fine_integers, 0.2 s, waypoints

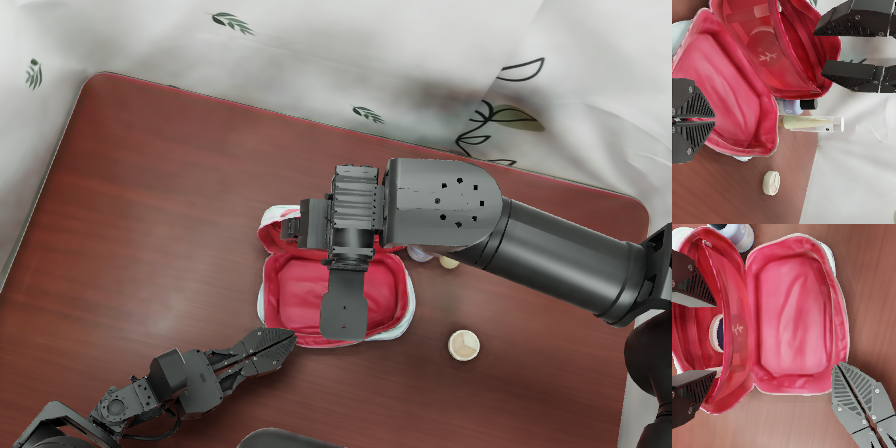R 371 76 146, 16 13 -98, -21 97 9, 61. L 229 100 53, 63 -68 -38, -73 -68 -1, 3. Camera 156 7 1018, 26 7 -96, 25 -97 0
37138,7621,14604,-3037,29478,1661,6144,22905,10002,5268,21021,-9177,14196,254

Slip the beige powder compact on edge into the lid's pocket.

37049,7398,15602,-2980,29428,1660,6152,22899,9998,5271,21019,-9182,14192,144
